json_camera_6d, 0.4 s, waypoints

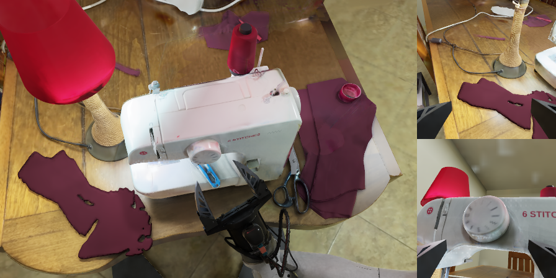R 18 71 625, -47 -86 -17, 86 -49 11, 81. L -430 152 506, 19 -48 85, 97 20 -10, 90. Camera 796, 0 -42 -91
{"right": {"position": [0.018, 0.071, 0.625], "rotation": [0.178, 0.101, -0.979, 0.863, -0.493, 0.106], "gripper": 0.081}, "left": {"position": [-0.430, 0.152, 0.506], "rotation": [0.120, -0.852, -0.509, 0.975, 0.198, -0.103], "gripper": 0.090}}

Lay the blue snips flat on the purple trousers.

{"right": {"position": [0.032, 0.091, 0.648], "rotation": [0.160, -0.242, -0.957, 0.757, -0.592, 0.276], "gripper": 0.074}, "left": {"position": [-0.430, 0.152, 0.506], "rotation": [0.120, -0.852, -0.509, 0.975, 0.198, -0.103], "gripper": 0.090}}
